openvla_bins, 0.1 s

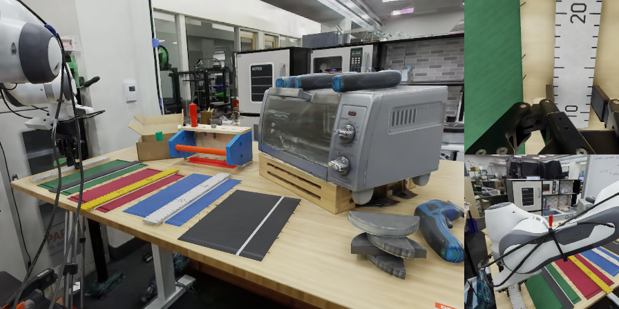R -553 38 1036, 5 97 25, -84 -10 54, 40. Camera 305, -5 -96 -28

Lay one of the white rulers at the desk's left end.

128 128 128 128 128 128 0
